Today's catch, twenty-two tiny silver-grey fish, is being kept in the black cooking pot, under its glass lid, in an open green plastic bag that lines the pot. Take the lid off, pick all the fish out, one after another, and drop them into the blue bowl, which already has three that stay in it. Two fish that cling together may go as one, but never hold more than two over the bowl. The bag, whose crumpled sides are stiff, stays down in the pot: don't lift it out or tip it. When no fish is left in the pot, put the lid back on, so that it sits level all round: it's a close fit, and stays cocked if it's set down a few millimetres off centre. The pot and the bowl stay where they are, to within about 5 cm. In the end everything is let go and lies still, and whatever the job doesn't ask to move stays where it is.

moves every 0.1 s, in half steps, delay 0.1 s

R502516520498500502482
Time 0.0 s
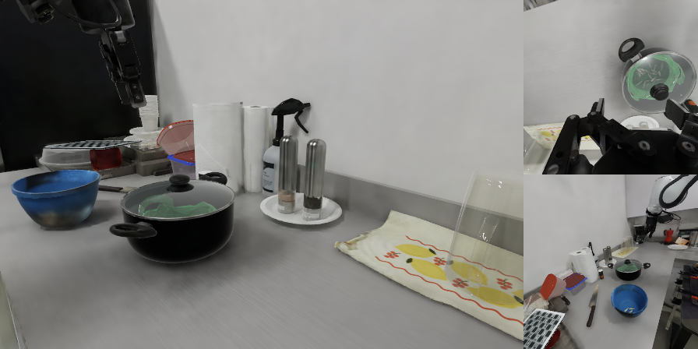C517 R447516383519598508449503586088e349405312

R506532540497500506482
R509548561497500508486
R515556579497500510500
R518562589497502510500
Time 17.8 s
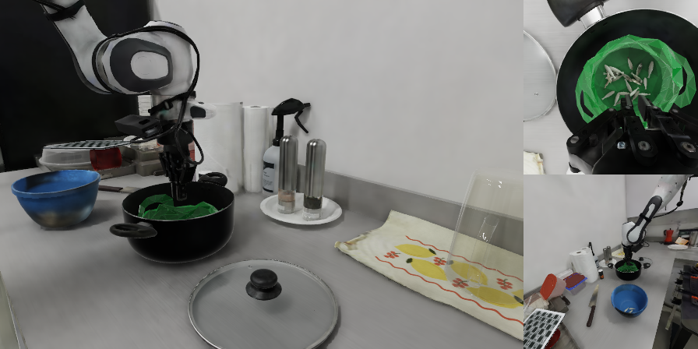C517 R451567418500600499431501572017e391427352

R471508475502478502500
R476506479502482502500
R480504482502484502500
R482504486502484502500
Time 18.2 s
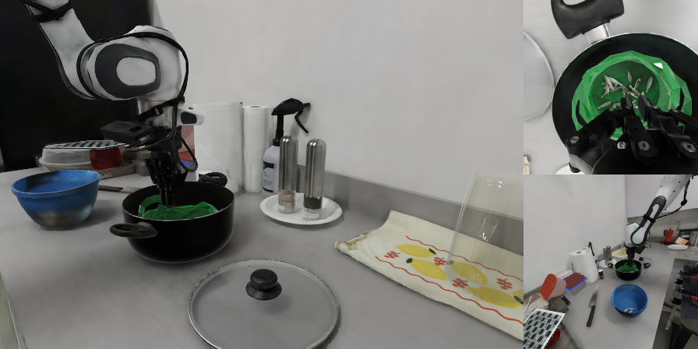C517 R447570414500600499424501565017e390425350

R484504486502486502500
R487502487502486502500
R489502489502488500500
R489502489502488500500
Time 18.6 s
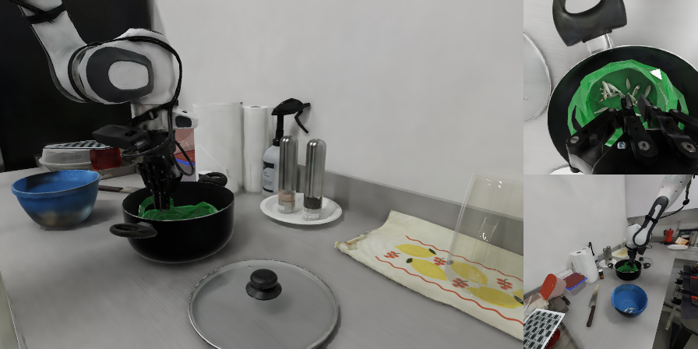C517 R444571412500600499421501562017e390425350

R491500491502490500500
R495498494502492502500
R500494498502494502500
R502494502
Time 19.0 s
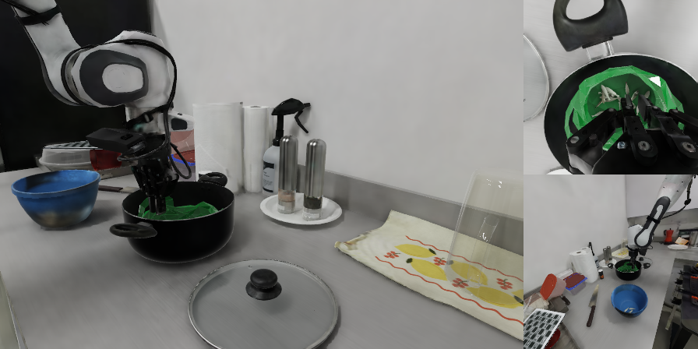C517 R443572411500600499419501559017e390424349

R504494502
R502494502
R504494502
R502496500
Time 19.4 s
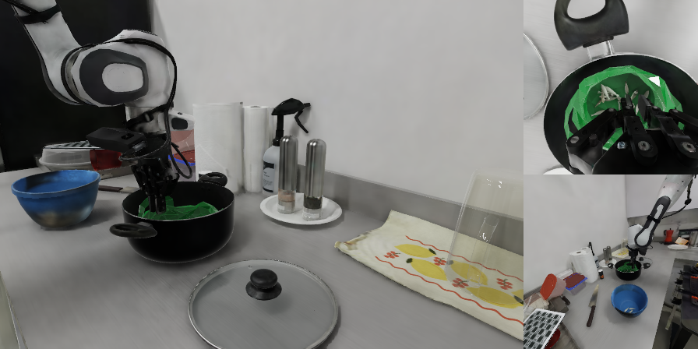C517 R443571411500600500418500558017e390424349

hold
hold
hold
hold
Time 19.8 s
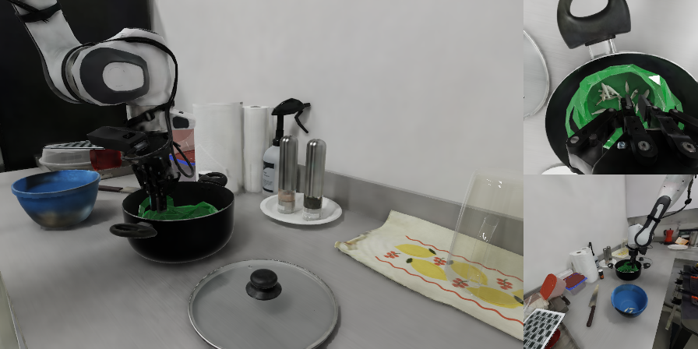C517 R443571411500600500418500557017e391425349

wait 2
R500524498
R502548498
R504572500
R508586503
R512578503
R517572506
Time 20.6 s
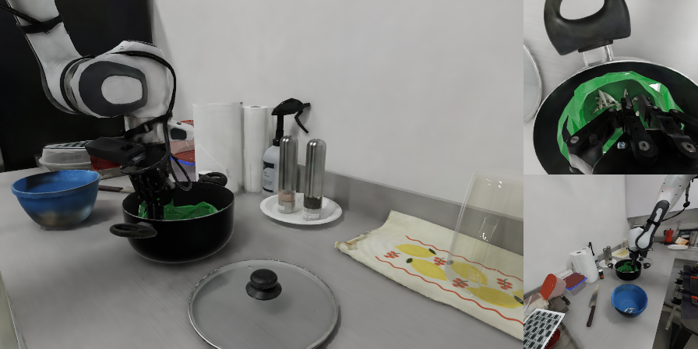C517 R441579410498600500417499556017e393427350

R519560510
R521552512500500496500
R519548512
R519542512
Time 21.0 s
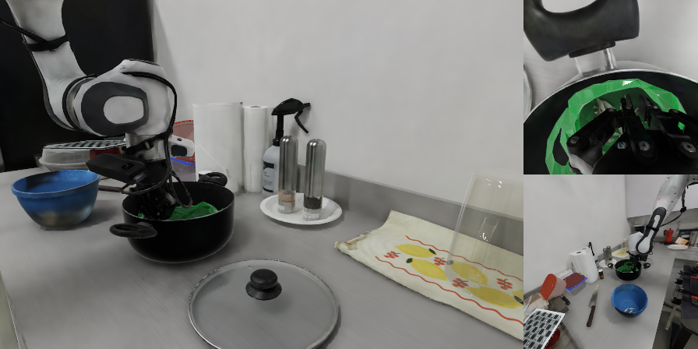C517 R441585409498600500417499556017e396431353

R517532512
R517526512
R517520512
R517518510
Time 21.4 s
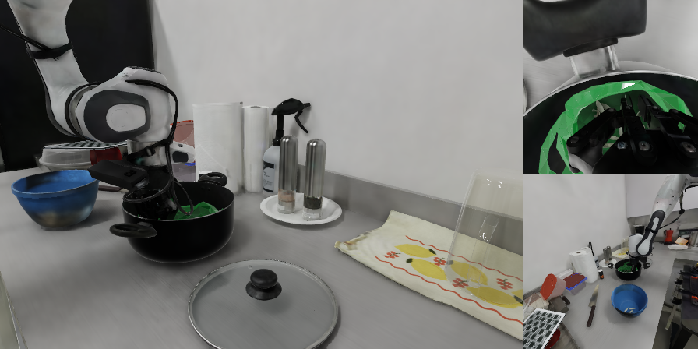C517 R441587410498600500417498556017e398433354

R517518510
R515518508
R513520509
R507518507
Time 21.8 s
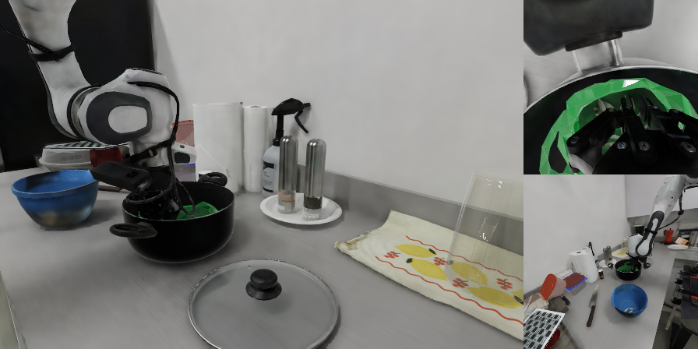C517 R443589410499600500417500556017e398434355

R505516506
R502512502
R502510502
R502508500
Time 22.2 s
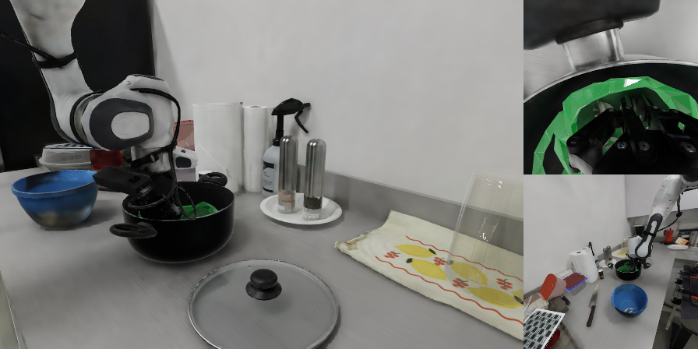C517 R443591411500600499417500556017e398436357

R502508500
R502510500
R500510500
R500510500
R500510500
R500510500
R500510500
R500510500
R500510500
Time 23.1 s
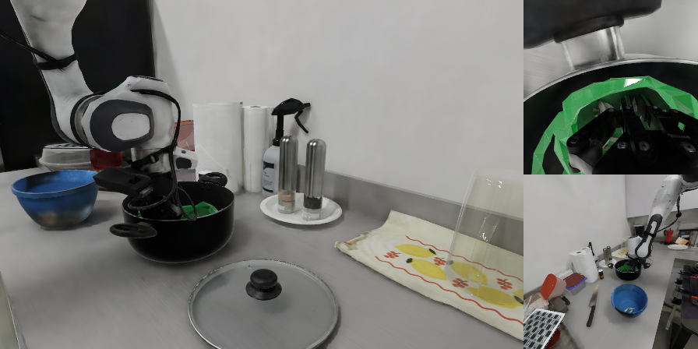C517 R443591411500600499417500556017e399436357

R500510500
R500510500
R500510500
R500510500
R500510500
R500510500
R500510500
R500508500
R500508500500500500483
R500508500500500500483
R500508498500500500487
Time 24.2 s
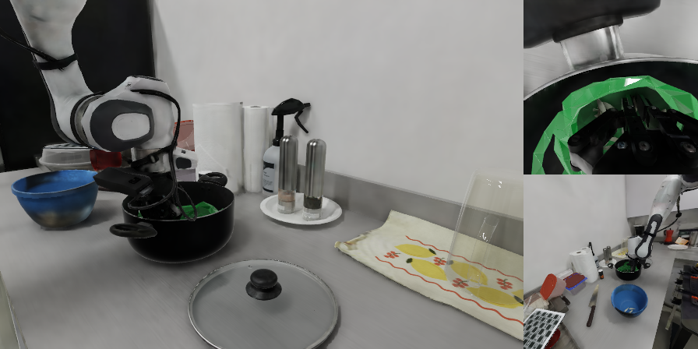C517 R443591411500600500417500556006e399436357

R502508496500500502494
R502482496500500500495
R502456498500500500495
R497422506500500502495
R494388515
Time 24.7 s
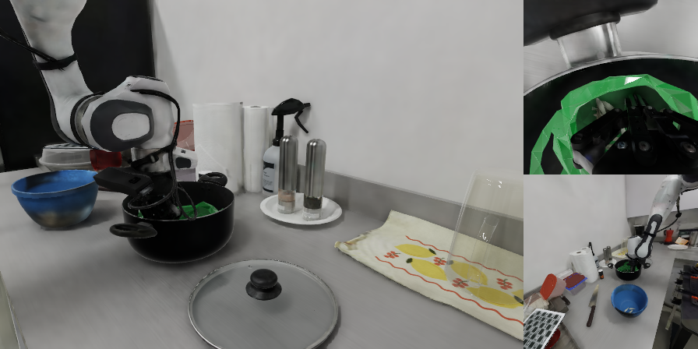C517 R444590412501600500417501556004e397435356

R483354524
R473332529
R472364517
R469374511
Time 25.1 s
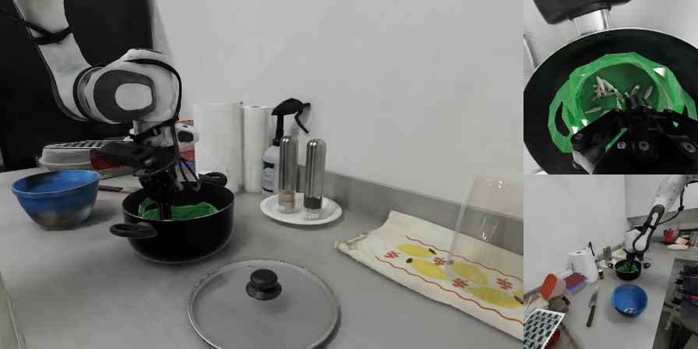C517 R445574418502600501417501556004e393428353

R467384508498502504496
R466414502499502506496
R469436495499502506496
R471458489499502506496
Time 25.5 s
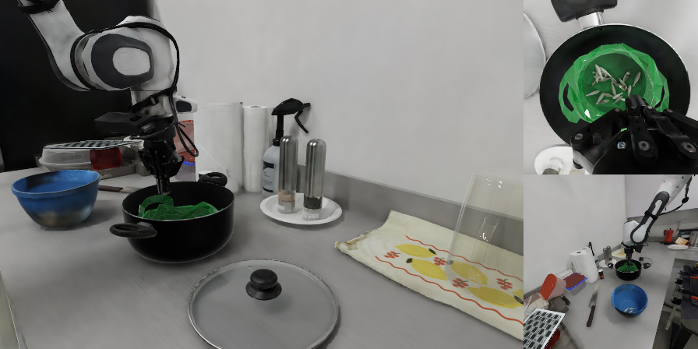C517 R444563421502600501417502556004e388423349

R474470487497502506496
R474476485497502506496
R477476488
R485478490
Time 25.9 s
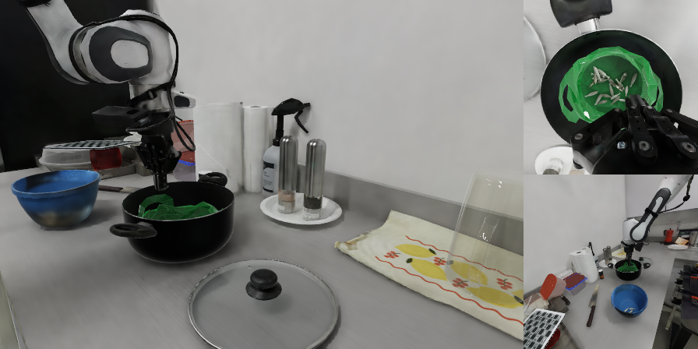C517 R442562420501600499418501557004e387422348

R491484493
R497494494
hold
R504506500
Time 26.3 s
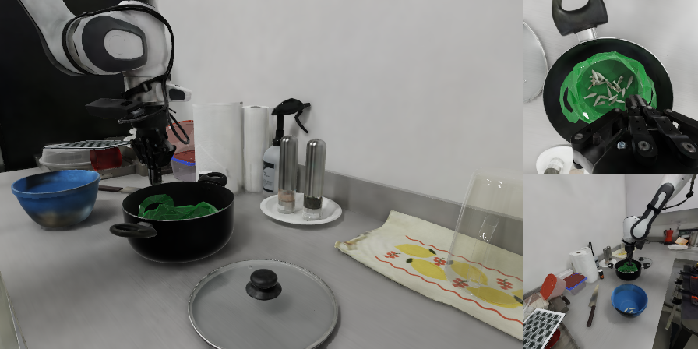C517 R440559419500600499418500557004e384420347

R504506502
R506506503
R505504506
R505504506
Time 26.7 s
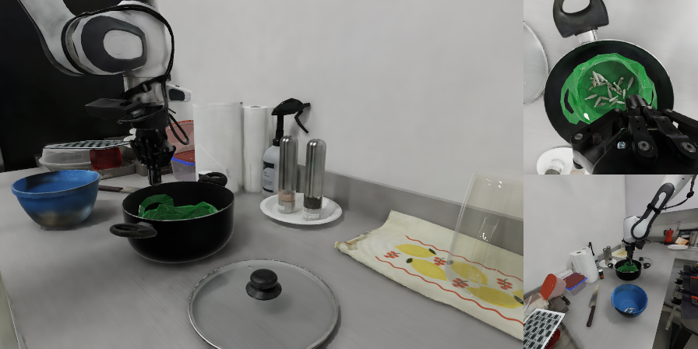C517 R440559418500600499418500557004e384420346

R503504506
R503504506
R505504506
R505504506
R505504506
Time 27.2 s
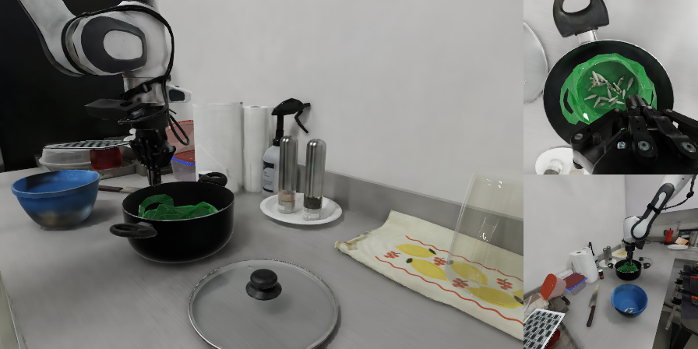C517 R440559419499600499417500557004e385420346

R505502506
R504502504
R502500504
hold
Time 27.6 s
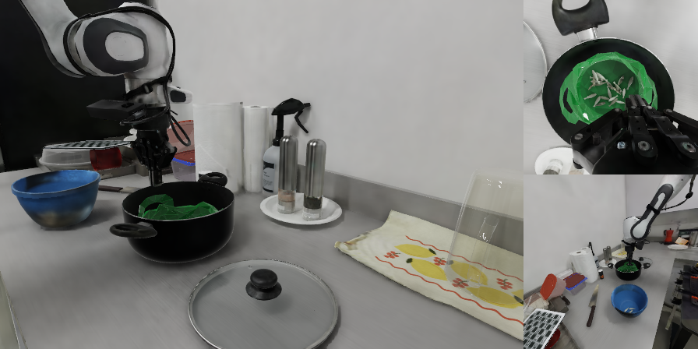C517 R440559419499600499418500557004e385420347

hold
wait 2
R475500507502502500496
R451500515500504500496
R426500520500508500496
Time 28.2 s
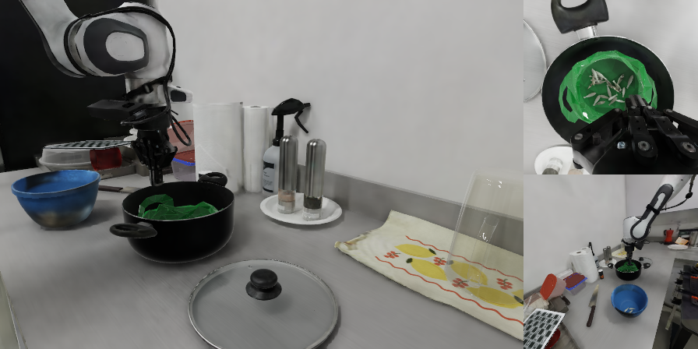C517 R439559420500600500417500556004e385420347

R408500524500510500496
R400496523500512498496
R397492519500512498496
R401488515500514496496
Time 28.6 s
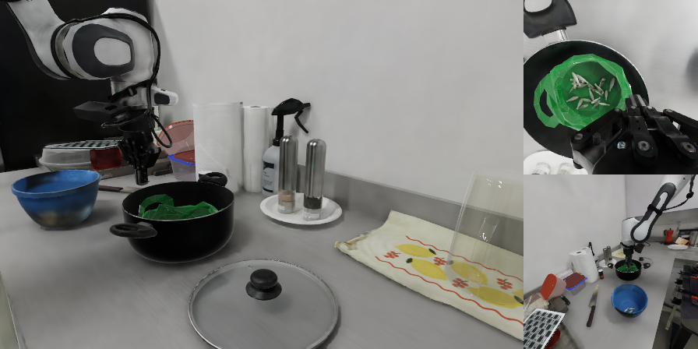C517 R428561426498600500419499558004e382420349

R403486511500514496496
R405484510498514496496
R404484508498512496496
R407486510498512496496
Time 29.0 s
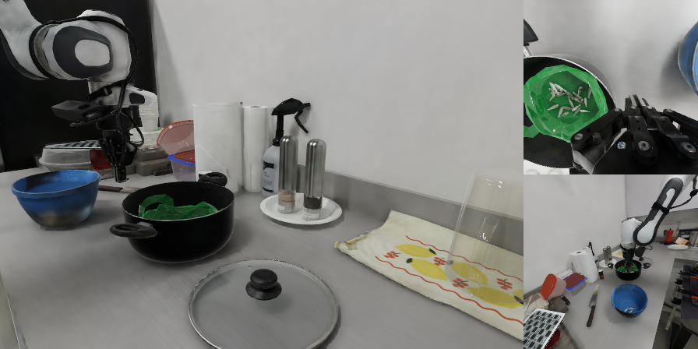C517 R413561431498600500422498562004e377419351

R409486510498512496496
R409488510500512496496
R411488510499512494496
R411488510499512494496
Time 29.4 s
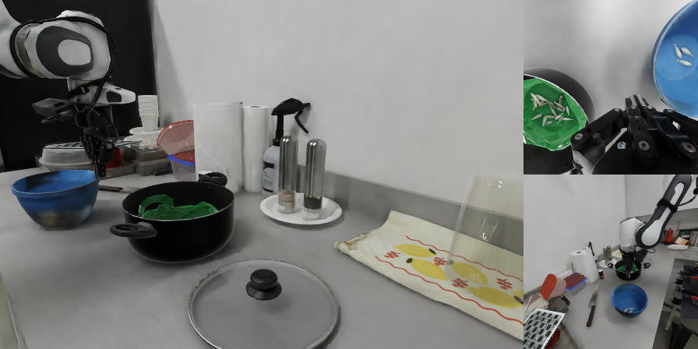C517 R399561436497600500425498566004e373418352

R411490510497512494496
R413498510497512494496
R416506509499512494496
R422524506499512494496
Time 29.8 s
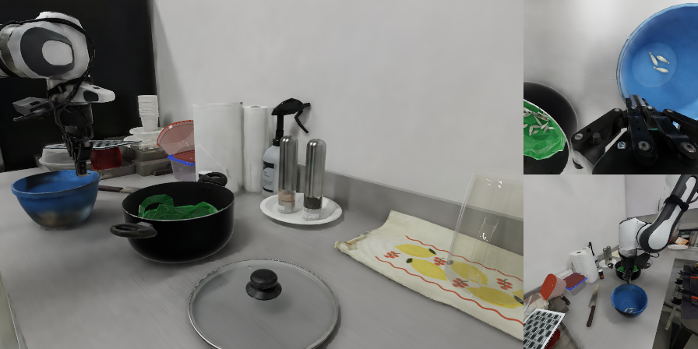C517 R385561440498600500427498569004e369418355

R428542508499512494496
R440562507498512496496
R450578505498512496496
R466586506498512496496
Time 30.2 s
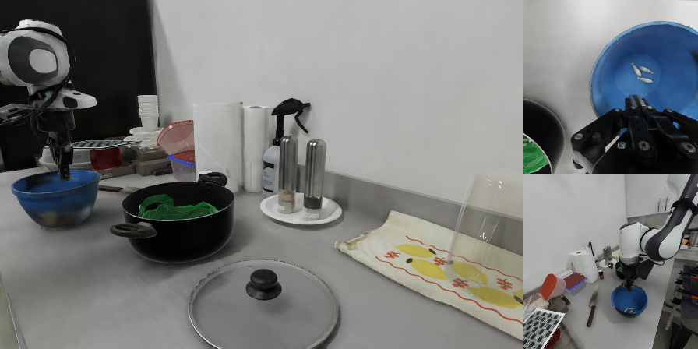C517 R374567441498600500430498572004e367421359

R477588507498512496496
R491562507499510494496
R499534508499508494496
R514488502499506494523
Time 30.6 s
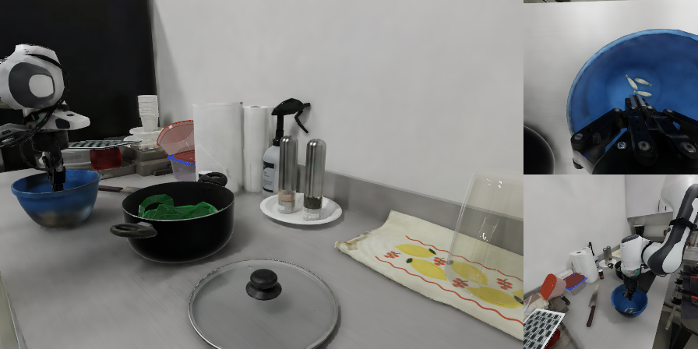C517 R370578442497600500433498574004e368425365

R524450499499508494523
R537424490499510494520
R546408477497512494510
R556406464496512496500
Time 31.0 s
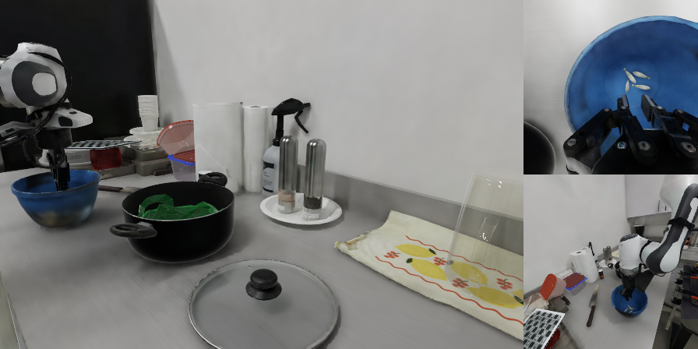C517 R374573444499600502435498576027e368424363

R561412453494510497500
R568430444494508499500
R572446440494508499500
R576464437494508501500
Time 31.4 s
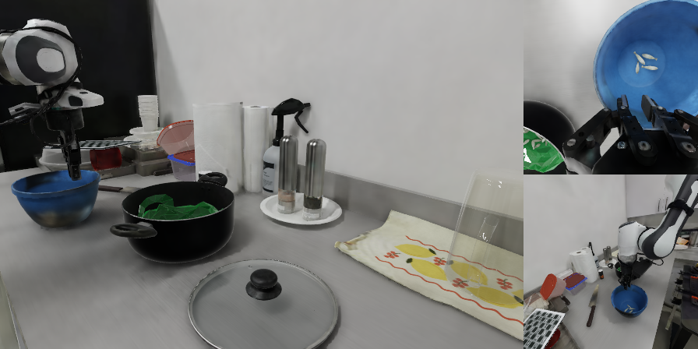C517 R383563442500600502439498579027e368419357

R578476437494508501500
R580484439494508501500
R582488441496508500500
R580488443496508500500
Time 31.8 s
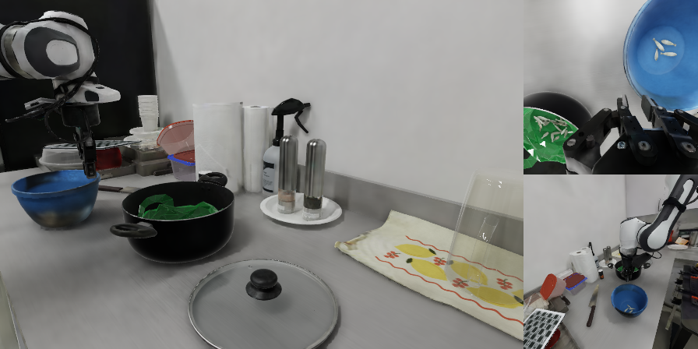C517 R398561436500600502443498582027e371418353

R580488443496506500500
R580488445496506500500
R581486447496508498500
R581486451496508500500
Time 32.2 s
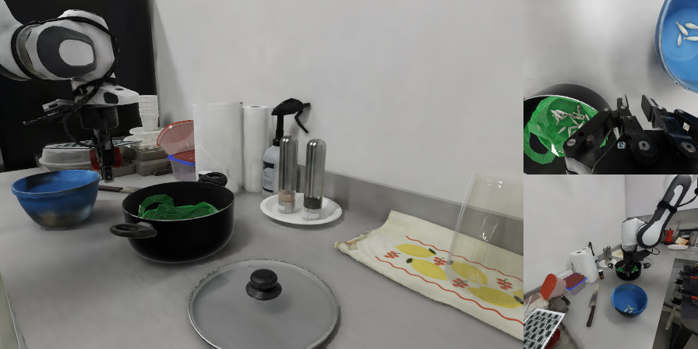C517 R411561430500600501446499584027e375418351

R582486455496508500500
R582488457496508500500
R584490457496508500500
R582502459494508501500
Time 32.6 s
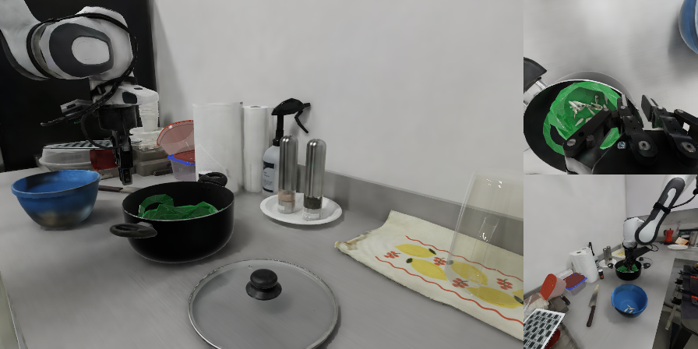C517 R424560425501600502449499586027e378418349

R578514461494508503500
R553516472494504503500
R544528477494504505500
R536534482496504502500
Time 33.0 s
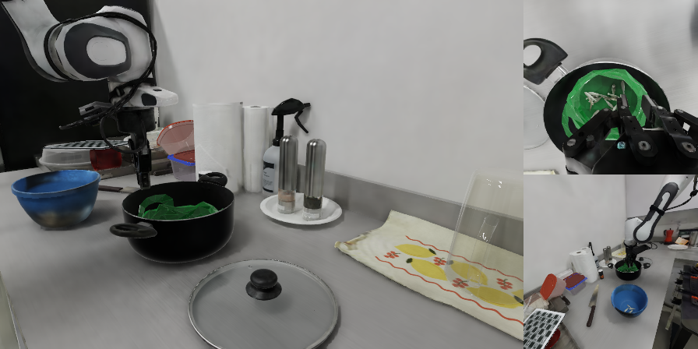C517 R434562420501600501452499588027e382419348

R536534482496504502500
R531528487
R527526489
R523522493498502500500
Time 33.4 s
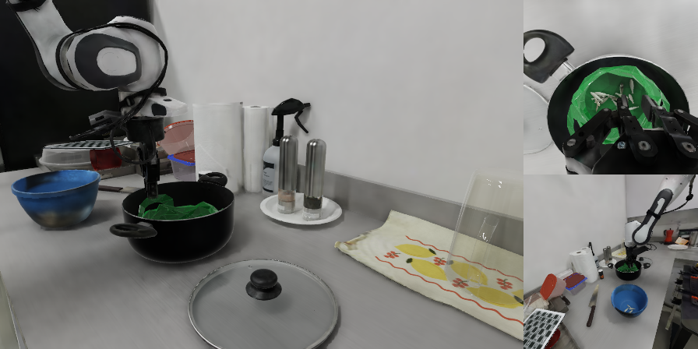C517 R438566418500600500453500588027e385422350

R519522494
R519520494500504500500
R517518494
R517518492
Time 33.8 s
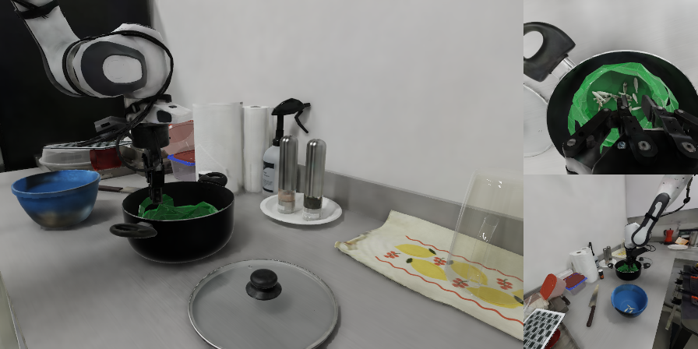C517 R440569418500600500454500589027e387424351

R517516492
R515514492
R511510495
R508506495
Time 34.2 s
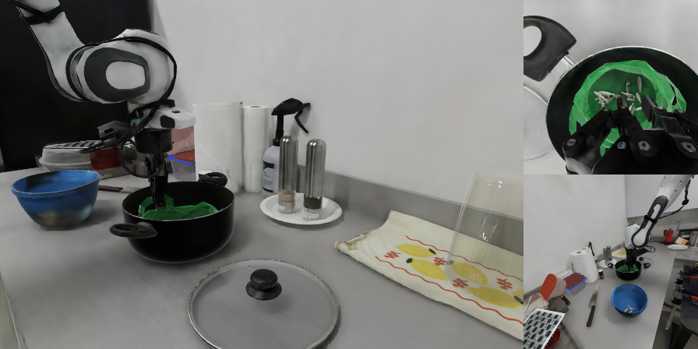C517 R442571417500600500455499589027e389425352

R506502497
R506500497
R506500495
R506500495
R504500496
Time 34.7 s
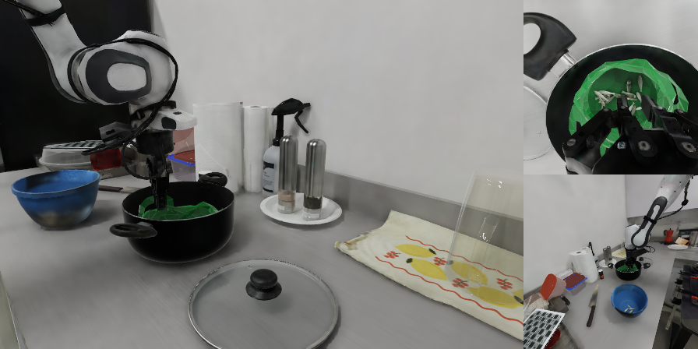C517 R443571417500600500455499589027e389425352

hold
hold
hold
hold
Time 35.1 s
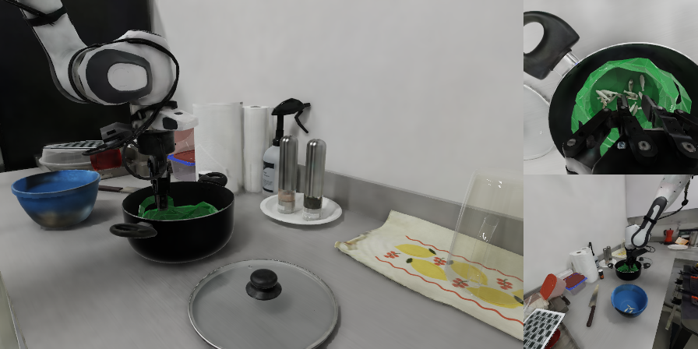C517 R443571416500600500455500589027e389425352

hold
hold
hold
hold
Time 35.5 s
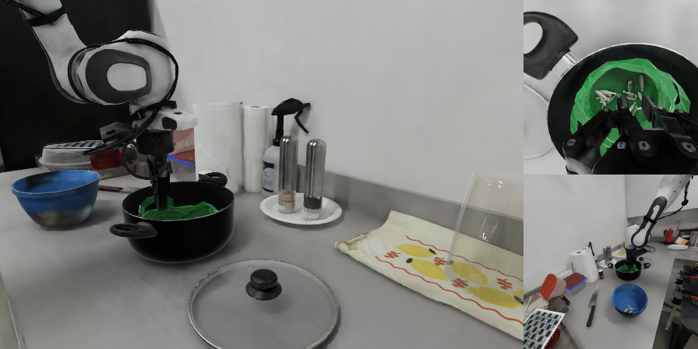C517 R443571417500600500455500589027e389426353

hold
R500524500
R498548500
R498570502500498500500
R500586504
R503592506500496498500
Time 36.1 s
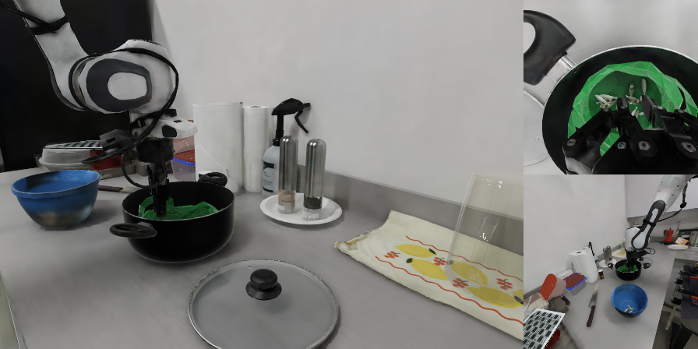C517 R442578416499600500455500589027e391429355

R505590508
R507564507
R507536509
R507514507
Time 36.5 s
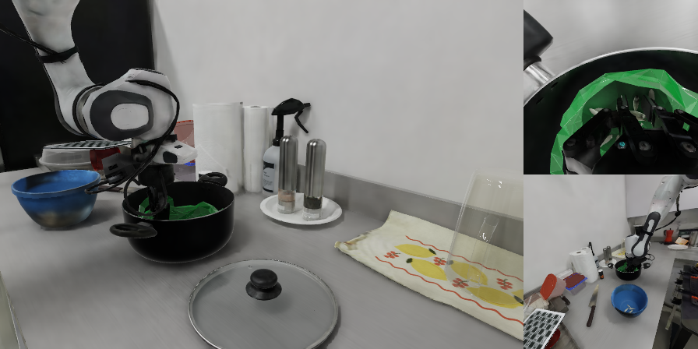C517 R442590416499600499454500589027e395435360

R507500505
R506496503
R504498502
R502502500
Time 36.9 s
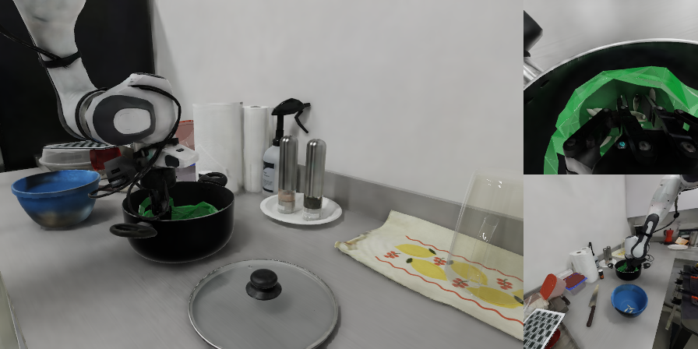C517 R442590417499600499454500589027e395437361

R500506498
R500510498
R498512498
R498514498
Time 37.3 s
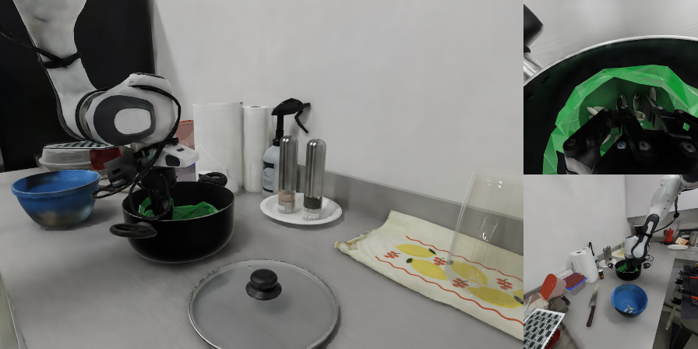C517 R443590417500600499453500588027e395437361

R498516498
R500512500
R500510500
R500508500500500500473
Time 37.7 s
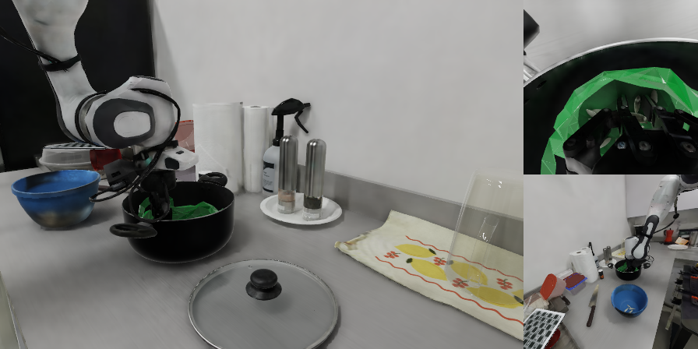C517 R442591417500600500453500588027e396438361

R500508500500500500473
R500508500500500500477
R500510498500500500488
R500482500500500500492
